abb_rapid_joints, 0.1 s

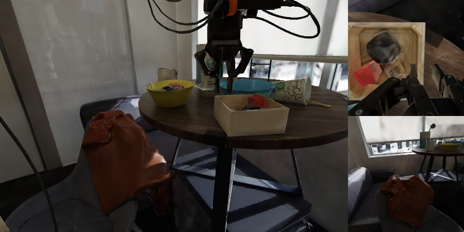R joints -25 22 -17 -80 -1 100 -79, 501 -439 99, -11 -9 -99, -63 78 0, 28. Camera 67 -609 209, 75 56 -36, 58 -81 -5
MoveAbsJ [-24.7,21.8,-17.3,-79.7,-1.2,100.1,-78.6], vmax, fine, tool0;
g_MoveTo 27.8;

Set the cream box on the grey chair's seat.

MoveAbsJ [-24.5,21.5,-17.4,-81.0,-1.4,100.6,-78.4], vmax, fine, tool0;
g_MoveTo 28.6;
